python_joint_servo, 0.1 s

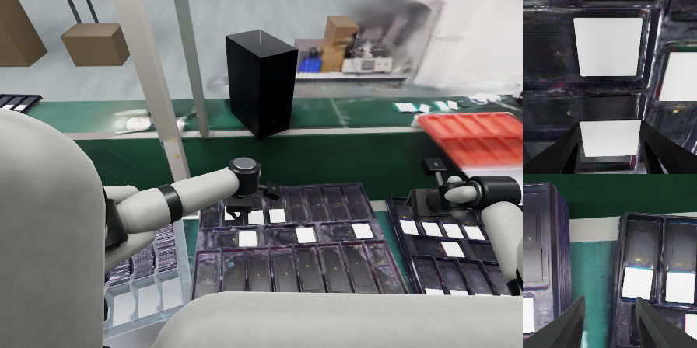R joints 12 37 18 -118 31 69 -8, 491 -373 90, 52 1 -85, 1 -100 -1, 41. L joints -30 25 -57 -90 -44 54 -75, 496 117 44, -1 10 -100, -100 -9 0, 47. Torso joints 720. Base. Camera 62 56 656, 69 -1 -73, 1 -100 2
right.servo_j([0.204, 0.653, 0.306, -2.052, 0.547, 1.208, -0.138])
right.gripper.move(0.041)
left.servo_j([-0.532, 0.444, -0.990, -1.578, -0.764, 0.951, -1.312])
left.gripper.move(0.047)
torso.move(0.720)
base.move(0.000, 0.000, 0.000)

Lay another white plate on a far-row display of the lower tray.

right.gripper.move(0.042)
left.servo_j([-0.528, 0.437, -0.990, -1.562, -0.766, 0.941, -1.310])
left.gripper.move(0.043)
